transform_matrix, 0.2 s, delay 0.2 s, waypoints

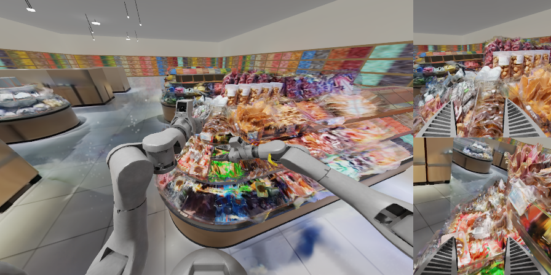R 595 -33 1084, 50 73 -46, 86 -45 23, 79. L 590 56 1337, 97 -23 -10, -23 -97 0, 78. Base. Camera 53 25 1551, 84 -1 -55, -1 -100 1
right matrix: 0.044 0.863 0.504 0.595 0.515 -0.452 0.728 -0.033 0.856 0.228 -0.464 1.084; gripper: 0.079
left matrix: 0.101 -0.227 0.969 0.590 -0.020 -0.974 -0.226 0.056 0.995 0.004 -0.103 1.337; gripper: 0.078
base: 0.000 0.000 0.000

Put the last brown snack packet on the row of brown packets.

right matrix: 0.032 0.876 0.482 0.592 0.524 -0.425 0.738 -0.021 0.851 0.229 -0.473 1.063; gripper: 0.080
left matrix: 0.100 -0.223 0.970 0.591 -0.021 -0.975 -0.222 0.056 0.995 0.001 -0.102 1.337; gripper: 0.080
